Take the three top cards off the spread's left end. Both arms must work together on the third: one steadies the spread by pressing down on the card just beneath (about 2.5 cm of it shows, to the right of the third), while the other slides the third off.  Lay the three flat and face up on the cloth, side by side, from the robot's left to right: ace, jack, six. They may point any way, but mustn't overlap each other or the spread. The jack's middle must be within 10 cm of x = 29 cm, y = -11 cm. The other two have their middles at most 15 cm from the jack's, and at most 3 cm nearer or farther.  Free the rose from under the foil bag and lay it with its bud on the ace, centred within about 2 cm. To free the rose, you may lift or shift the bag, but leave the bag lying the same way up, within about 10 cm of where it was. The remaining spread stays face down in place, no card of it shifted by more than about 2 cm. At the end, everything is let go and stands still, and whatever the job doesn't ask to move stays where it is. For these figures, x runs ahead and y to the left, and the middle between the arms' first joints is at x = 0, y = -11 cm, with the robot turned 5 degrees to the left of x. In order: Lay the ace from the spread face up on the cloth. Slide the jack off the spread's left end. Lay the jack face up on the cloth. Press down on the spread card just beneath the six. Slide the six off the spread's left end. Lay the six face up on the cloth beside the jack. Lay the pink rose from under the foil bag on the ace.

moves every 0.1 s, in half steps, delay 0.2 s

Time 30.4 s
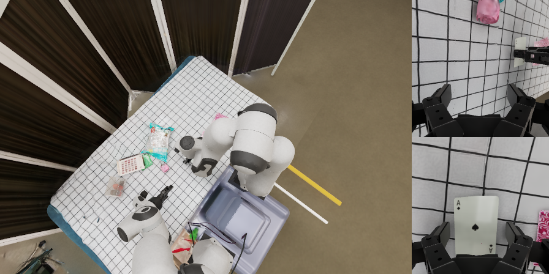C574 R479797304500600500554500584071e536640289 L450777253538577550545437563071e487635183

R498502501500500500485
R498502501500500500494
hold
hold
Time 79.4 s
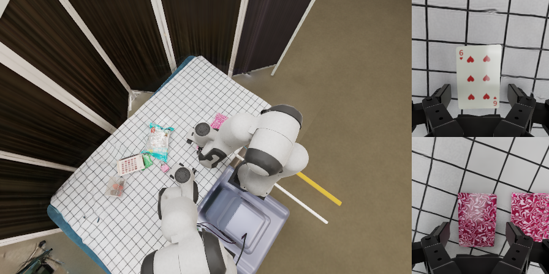C574 R496792319499600500538500592071e549636287 L475798269500600500560500580071e487642206

R499518498500502500500
R497522500
R497518500
R497514500
R497512500500502500500
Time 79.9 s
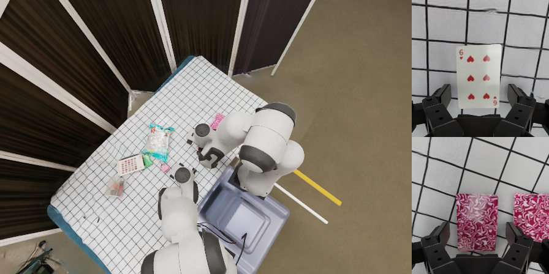C574 R496795319500600500539500592071e546637289 L475797269500600500560500580071e487642206

R497512500
R497510500
R499506498
hold
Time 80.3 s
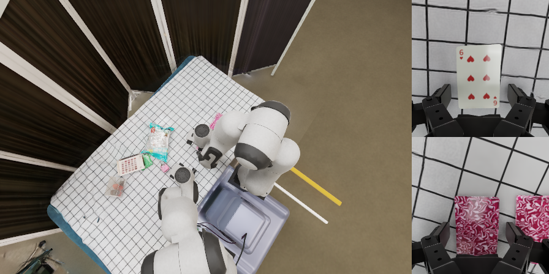C574 R496798319500600500539500592071e542638291 L475797269500600500560500580071e487642206

R497500500500502500471
R499500498500502500471
R499500498500500500475
R502502499500500500484
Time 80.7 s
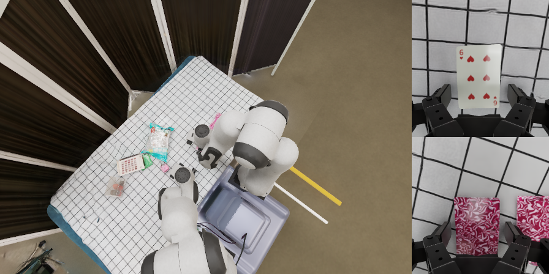C574 R495798319500600500540500592068e541639291 L475797269500600500560500580071e487642206

R505502496500500500491e492504506
R502500499500500500491
R503500498499500498491
Re492502503
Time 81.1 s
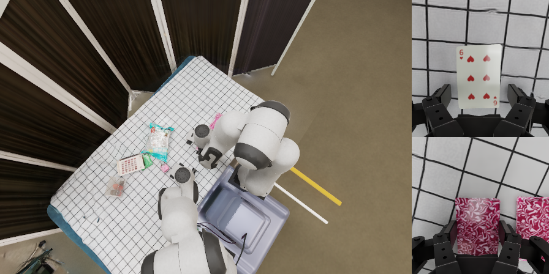C574 R495798319499600500540500592052e542638291 L475797269500600500560500580071e487642206

hold
hold
hold
R506484505
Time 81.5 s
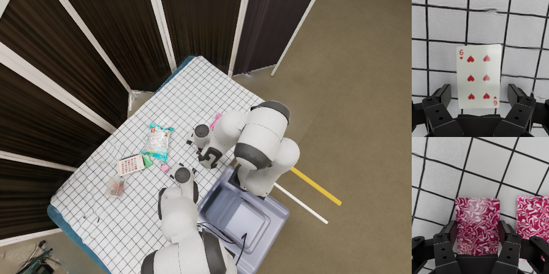C574 R495797318500600500539500592052e542638291 L475797269500600500560500580071e487642206

R509468511500502500490
R515470529503506500490
R522486536504508499490
R521502534504506499490
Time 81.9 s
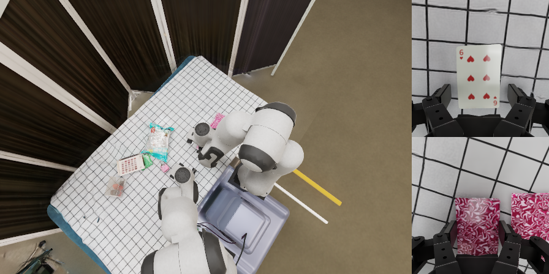C574 R496794320500600500541500591052e546637289 L475797269500600500560500580071e487642206

R513502527503504500490
R509502521503504500490
R509502521
R505502519503502500490
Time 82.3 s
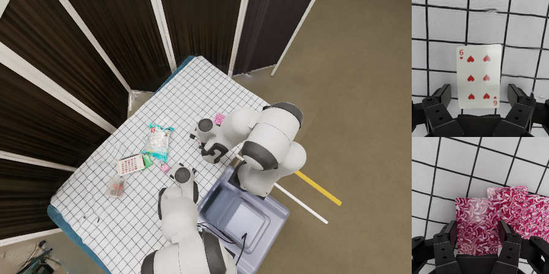C574 R500793325501600502544498590052e549636290 L475797269500600500560500580071e487642206

R503502513
R499508508
R499512506
R499514506
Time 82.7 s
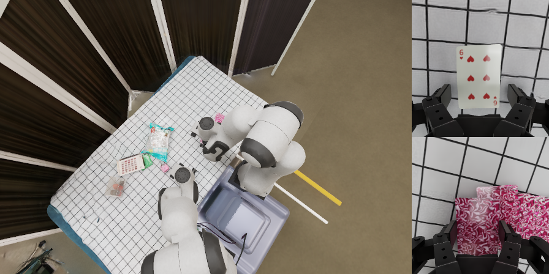C574 R502794328501600503546497589052e548637291 L475797269500600500560500580071e487642206

R499508506
R496502505500502500519
R495498504500502500519
R497498502500502500519
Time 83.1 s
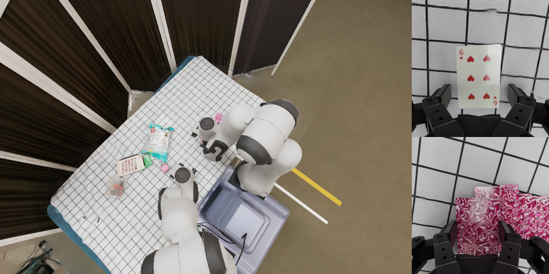C574 R503796329501600503546497589052e546638293 L475797269500600500560500580071e487642206

R498500501501500502510
hold
hold
hold
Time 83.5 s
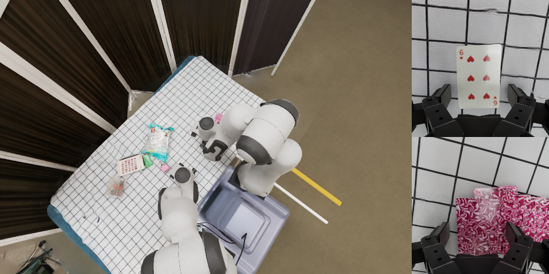C574 R502796329502600503546497589071e546638293 L475797269500600500560500580071e487642206

hold
hold
hold
hold
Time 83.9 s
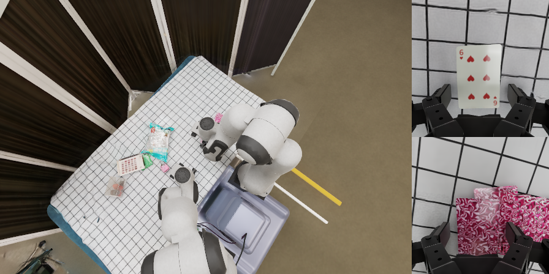C574 R502796329501600503546497589071e546637293 L475797269500600500560500580071e488642205

R498478501 L501466502
R500458503498500501500 L504432505
R501460504491500504492 L519438528506502495490
R502482503483500508492 L533472550511506489490
R500502503485498507495 L532506548510506487493
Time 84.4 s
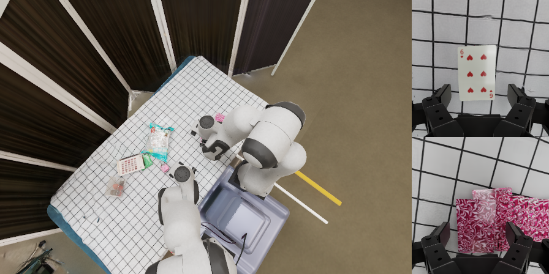C574 R502792330501600503546497589071e550636290 L475791269499600500560500580071e490639200

R495500506486498505494 L526506551510506490489
R496496505485500507494 L528496557513506490489
R498496507484500509495 L539500564513506487493
R498496507486500508493 L537506565512506486490
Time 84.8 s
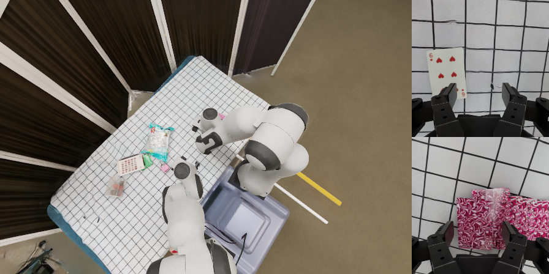C574 R502790331496600492546509588059e551636289 L482787280507599509563489577054e491640201

R498498504485498507493 L533502566513506487490
R498496507483498508495 L534502564515506486491
R497496510484500509493 L537502562515506486489
R496496508484500509493 L536502563513508487489
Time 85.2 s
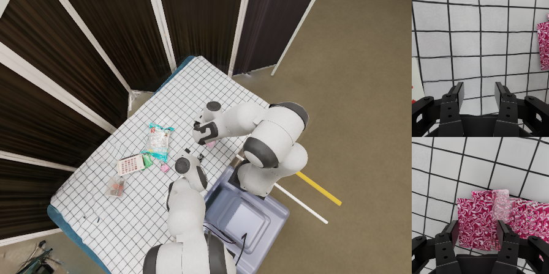C574 R502789333492598483545519587049e551636290 L489787292515597516565478573040e488642206

R495498504486500508495 L534500564513508487489
R495498506484498509493 L536502566511504489489
R496496508484498509493 L532506561510502490494
R496496508486500508495 L531506557508504494500
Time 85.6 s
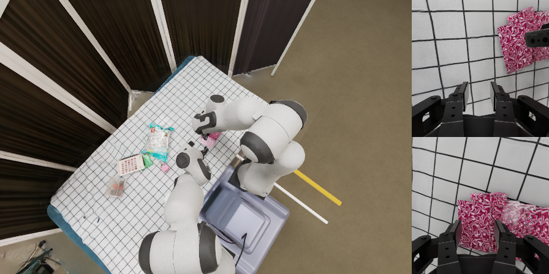C574 R502789335486595473544530584042e550637293 L497787304525594524566465566029e484647212

R495496504492500506500 L518504534505502496500
R496498498494500505494 L511504527
R497498500491500504494 L509506526
R496498505491500504495 L516506533
